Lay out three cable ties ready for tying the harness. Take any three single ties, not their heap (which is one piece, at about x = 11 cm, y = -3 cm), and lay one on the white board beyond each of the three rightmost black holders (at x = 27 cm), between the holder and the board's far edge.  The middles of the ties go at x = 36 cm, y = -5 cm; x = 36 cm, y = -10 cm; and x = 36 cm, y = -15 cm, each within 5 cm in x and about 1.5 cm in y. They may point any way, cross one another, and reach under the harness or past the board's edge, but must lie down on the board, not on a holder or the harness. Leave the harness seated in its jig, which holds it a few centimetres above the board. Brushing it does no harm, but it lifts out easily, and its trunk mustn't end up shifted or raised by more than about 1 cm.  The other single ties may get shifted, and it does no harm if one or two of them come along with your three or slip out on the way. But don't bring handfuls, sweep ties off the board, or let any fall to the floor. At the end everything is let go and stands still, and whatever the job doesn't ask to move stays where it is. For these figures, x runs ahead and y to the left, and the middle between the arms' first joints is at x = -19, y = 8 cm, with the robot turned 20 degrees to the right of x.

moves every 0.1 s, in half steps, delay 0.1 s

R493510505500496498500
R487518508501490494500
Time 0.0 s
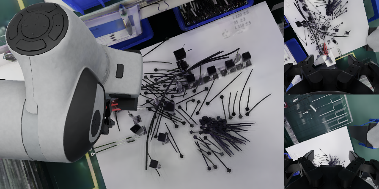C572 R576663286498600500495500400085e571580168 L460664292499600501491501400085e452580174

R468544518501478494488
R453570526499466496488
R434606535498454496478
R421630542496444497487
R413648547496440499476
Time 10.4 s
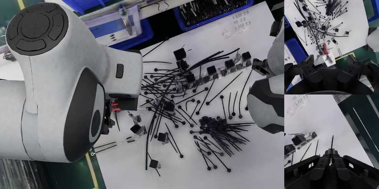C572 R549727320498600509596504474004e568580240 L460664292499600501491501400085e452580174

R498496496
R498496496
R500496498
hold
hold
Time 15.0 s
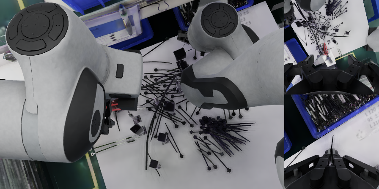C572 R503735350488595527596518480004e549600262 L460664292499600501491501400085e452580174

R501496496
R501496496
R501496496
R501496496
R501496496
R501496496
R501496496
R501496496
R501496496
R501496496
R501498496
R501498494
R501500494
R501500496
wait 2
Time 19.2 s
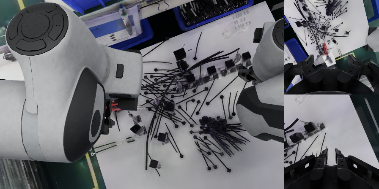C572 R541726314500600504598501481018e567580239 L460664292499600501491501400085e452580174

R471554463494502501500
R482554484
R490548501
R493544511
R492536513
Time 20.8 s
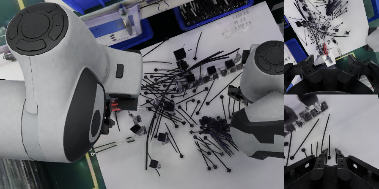C572 R536737307500600500598500480018e564583246 L460664292499600501491501400085e452580174

R499502504
R500500500
hold
R500498500
R500496498
R502494498
R502492498
R501490496
R501490496
R501488494
R503486494
R503484492
R503482492
R503482492
R503484492
R503486492
R503486492500500500482
R503486492500500500482
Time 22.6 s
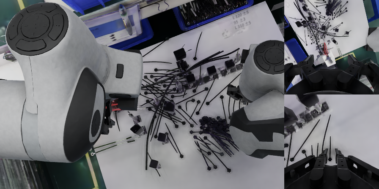C572 R536738307500600500598500480017e564584247 L460664292499600501491501400085e452580174

R503486490500500500485
R503488490500500500495
R503478492
R503470492
R512452498500496500500
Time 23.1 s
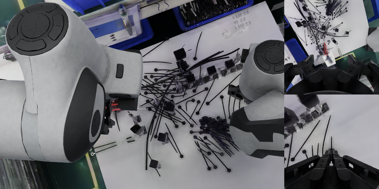C572 R536737308500600501598500480003e565584246 L460664292499600501491501400085e452580174

R523438505500492500497
R546432526504480501497
R564430544506472501497
R571446549508468499497
R569464550506468499497
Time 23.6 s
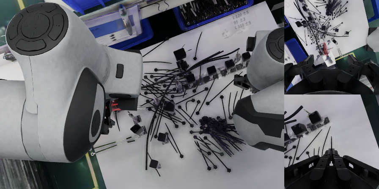C572 R540727314499600506599502489003e567580240 L460664292499600501491501400085e452580174

R549480538504474499497
R534490530502478500497
R516496518500486500497
R505500509498490500497
R501502504498494500497
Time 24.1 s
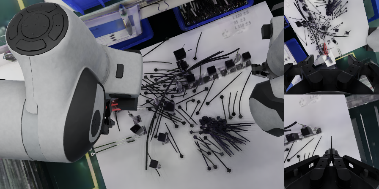C572 R549724320499600510600501501003e570579238 L460664292499600501491501400085e452580174

R500502502496494501497
R500502502496494501497
R500502502496494501497
hold
hold
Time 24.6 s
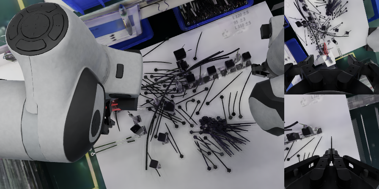C572 R549723320499600510600501503003e570579238 L460664292499600501491501400085e452580174

R500504502
R498504502
R498504500
R498504500
hold
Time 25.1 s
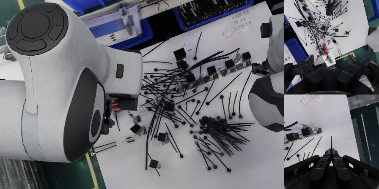C572 R549724321499600508600501504003e570579239 L460664292499600501491501400085e452580174

hold
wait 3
R503500512504500501497
R507502523506498501497
R515506555512496500497
R521512584518492502497
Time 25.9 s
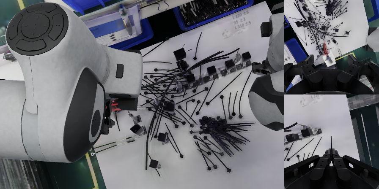C572 R549724322498600509600501504003e571580240 L460664292499600501491501400085e452580174

R515522619524486501497
R510532644528484500497
R482538643528482500497
R455542635526482501497
R412540602518482502497
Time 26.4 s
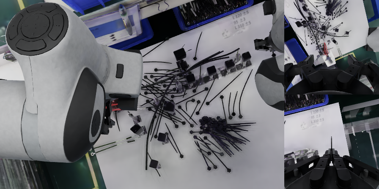C572 R551725342496597522599502511003e572586250 L460664292499600501491501400085e452580174

R380534574512484502497
R366524541506488501497
R366516521502492502497
R386514506
R405516500498498498497
